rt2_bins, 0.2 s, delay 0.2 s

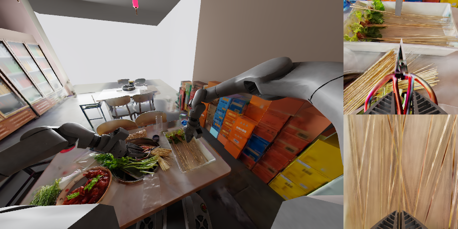R 425 -121 88, 13 5 -99, -33 94 1, 2. L 265 192 172, 30 -63 -71, -90 -43 0, 20. Base. Camera -120 26 664, 86 -3 -51, -3 -100 0

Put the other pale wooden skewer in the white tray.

0 128 128 127 128 128 128 254 128 128 128 128 128 128 255 128 128 128
